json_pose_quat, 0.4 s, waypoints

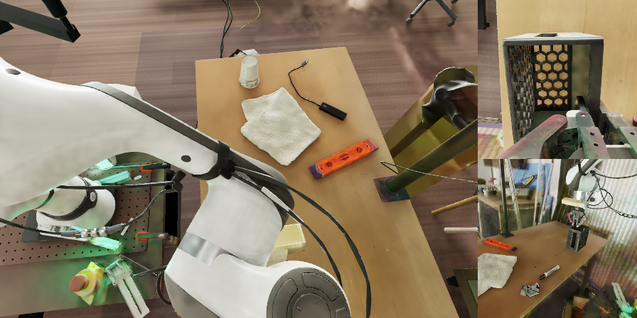R 493 -260 249, -2 2 -100, 100 9 -2, 12. Camera 448 -244 825, 2 45 -89, 100 -6 -1
{"arm": {"position": [0.493, -0.260, 0.249], "rotation": [0.014, -0.673, -0.739, -0.002], "gripper": 0.012}}

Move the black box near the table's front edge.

{"arm": {"position": [0.491, -0.290, 0.217], "rotation": [0.003, -0.706, -0.709, 0.001], "gripper": 0.000}}
